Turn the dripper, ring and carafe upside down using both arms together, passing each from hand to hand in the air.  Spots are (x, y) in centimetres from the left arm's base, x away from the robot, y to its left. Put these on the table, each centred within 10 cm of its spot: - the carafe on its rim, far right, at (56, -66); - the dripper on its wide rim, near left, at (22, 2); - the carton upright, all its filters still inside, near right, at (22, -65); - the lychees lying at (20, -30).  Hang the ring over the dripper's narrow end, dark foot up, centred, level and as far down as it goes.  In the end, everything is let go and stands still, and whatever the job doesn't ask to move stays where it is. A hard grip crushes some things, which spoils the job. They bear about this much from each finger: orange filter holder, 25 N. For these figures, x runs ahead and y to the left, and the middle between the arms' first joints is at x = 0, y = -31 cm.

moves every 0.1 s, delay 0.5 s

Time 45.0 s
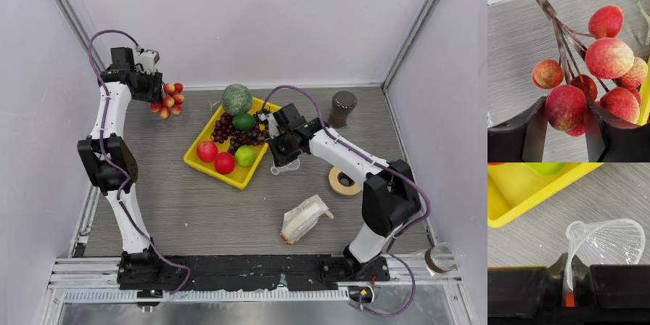C560 R521708370462587532585519550005 L426692425520574564595500470033

R496420496487511545496 L548497430503510499500
R501423492488507541496 L549506431503511499500
R505427490490504537496 L550510434503512499500
R507441492496502528496 L551514436502513499500
R508454495501501520496 L551515438502514499500
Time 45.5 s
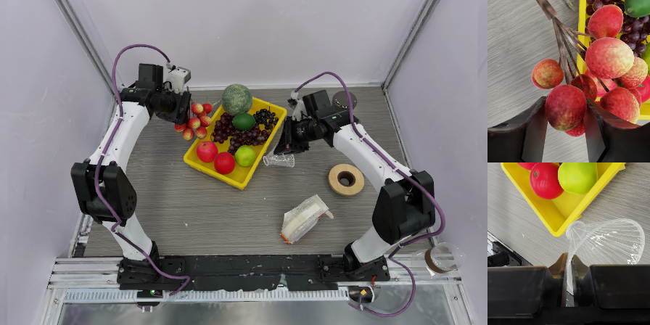C560 R521691372435569532575564516005 L450687397531575558589500454033

R503467495505499513496 L552516438502515499500
R500475495507497509496 L551517437502516499500
R497480495508496507496 L549518438504517497500
R497482496508496506496 L547519439505517495500
R498483497509496505496 L533531462505511494500
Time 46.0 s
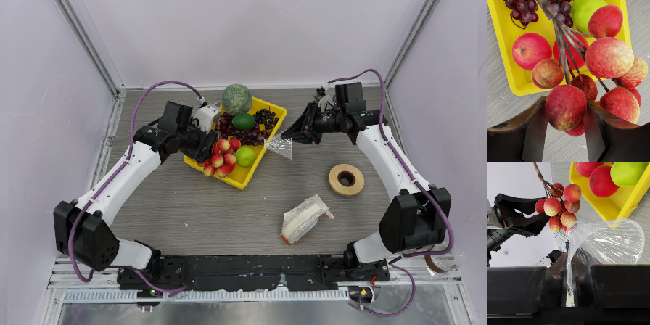C560 R525673372419548534548587492005 L471692367544575549575500434033

R498484497509496505496 L522541485505505494500
R499485498509497504496 L510547504504498496500
R499488499507498503496 L505546509502496498500
R499493501505499501496 L504536508502496499500
R500498502 L502529506501497499500
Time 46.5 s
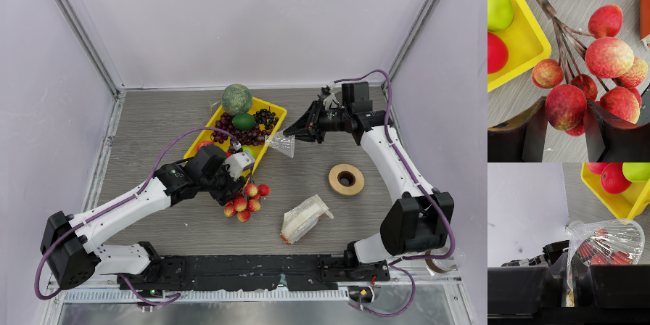C560 R525670371417545533544589490005 L491702337558574533550500413033

R500502502 L501519505501497499500
R500503502 L499514505500497500500
R500503502 L500510504
R500503502 L499509503
R500503502 L498508502500498501516
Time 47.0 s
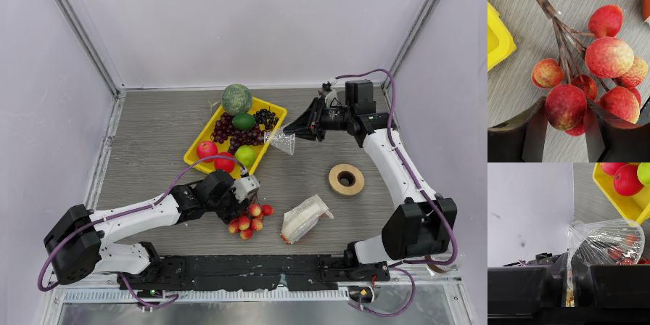C560 R525666370414539534541591499005 L490721335557575533549500413033

R500503501 L498507502500497501516
R500503501 L499505503500497501513
R501503501 L498506503
R501503501 L497506503499497501500
R500502501 L497507502499497502500
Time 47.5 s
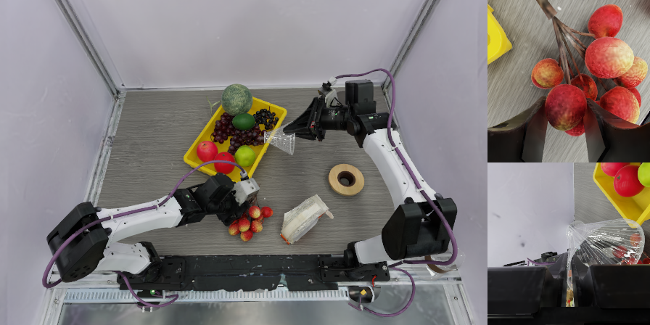C560 R525666370414539534541591499005 L490724335558575533549500413035

R500502501 L497507501
R500502501 L497506500
R500502501 L497503500
hold
hold
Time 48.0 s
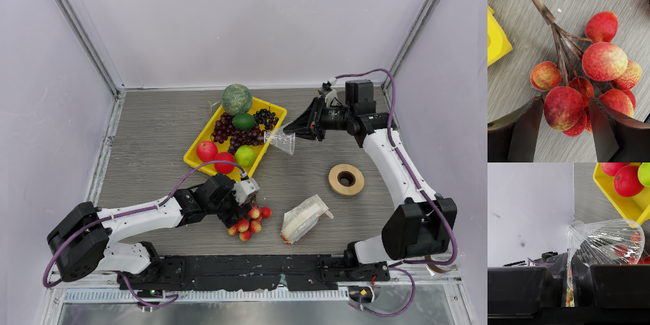C560 R525666370414539534541591499005 L491724335558574533550500413049

hold
hold
L491491492497500501500
L483483484493500503500
L489460485489494493526
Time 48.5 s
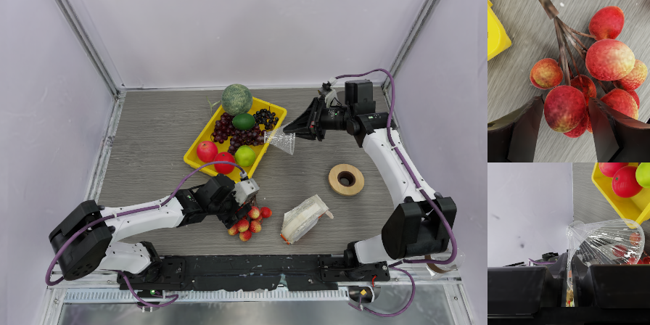C560 R525666371415539534541591498005 L490725336556575534551500414049

L501438491487489481526
L523432507484484468518
L539437518481482461500
L542451523477483461500
L543454526475485460500
L540447530476487458500
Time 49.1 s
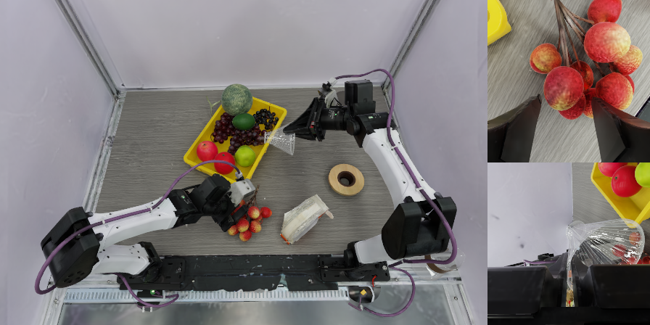C560 R525666371415540534541591498005 L487718333557575533556494417074

L537438532478489456500
L531432533478492455500
L525429533478494455500
L516426533477498456500
L509424531477501456500
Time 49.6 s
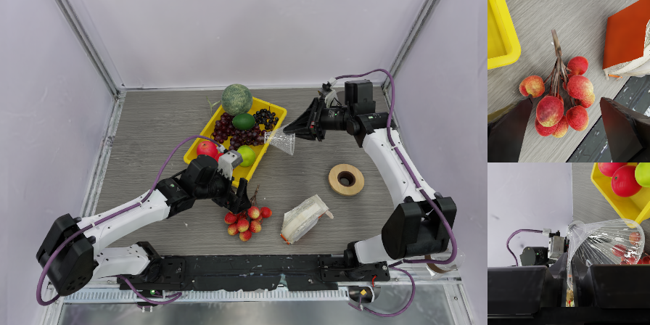C560 R525666370415540534541591498005 L496706342574558534565450442075

L497426529478504458500
L487430527478507460500
L482441526481507467500
L481451526484507473500
L499465515492506483500
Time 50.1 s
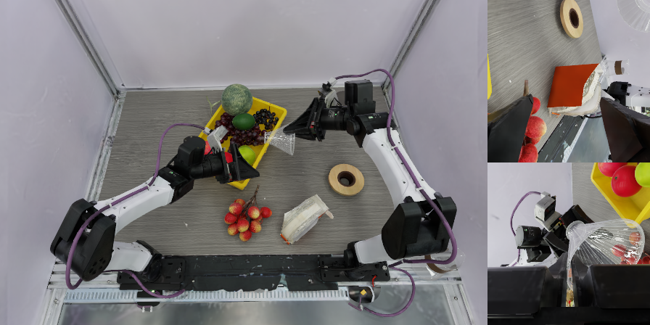C560 R525666370415540534541591498005 L501691357589530535540412476075

L516477507499506491500
L519483500503505496500
L515485499505504498500
L506486502504501498500
L503487504504500498500
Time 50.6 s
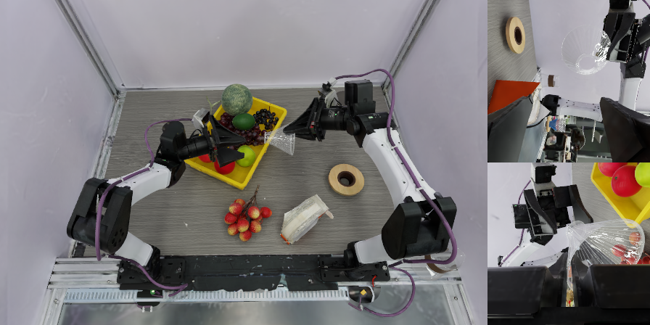C560 R525666370415540534541591498005 L494679371594506534505400505075

L502487504505500498500
L502487504505500498500
L502489504504500499500
L501493502503501499500
L500498501
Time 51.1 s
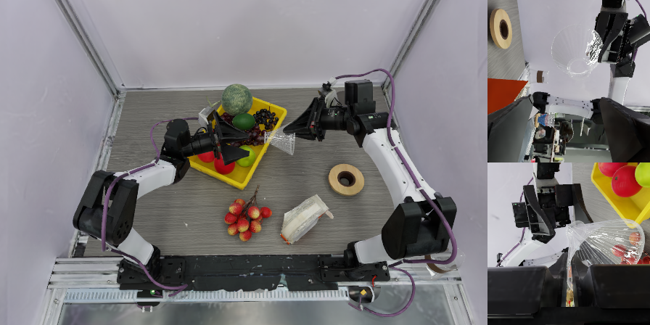C560 R525666371415539534541591498005 L498678369596504529503400506075

hold
L501502499
hold
hold
hold
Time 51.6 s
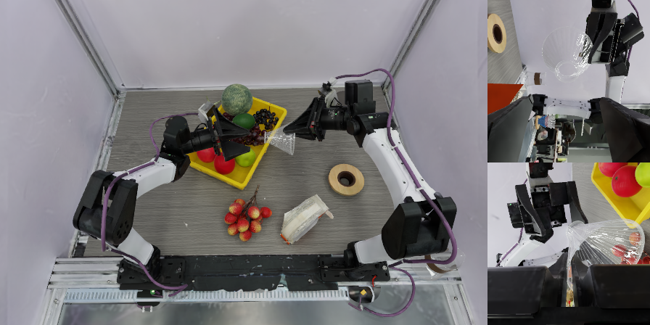C560 R525666371415539534541591498005 L499674370596501529501400501075

L509499502499503500500
L519497504499506500500
L528496506499506500500
L534498502499506501500
L531501497498505501500
L527503495498503501500
L516505498497501501500
